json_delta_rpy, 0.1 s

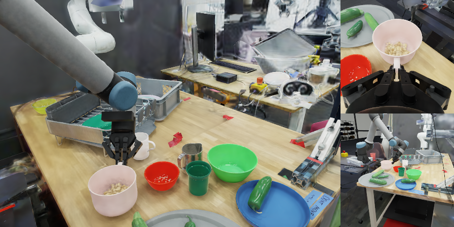R 413 15 74, -43 -48 -77, -74 67 0, 6. Camera 180 -547 521, 55 72 -42, 77 -63 -5

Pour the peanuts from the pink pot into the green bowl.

{"arm": {"position": {"x": 0.1, "y": -0.2, "z": 5.8}, "rotation": {"roll": 1.5, "pitch": -0.9, "yaw": 0.7}, "grip": 0.00}}
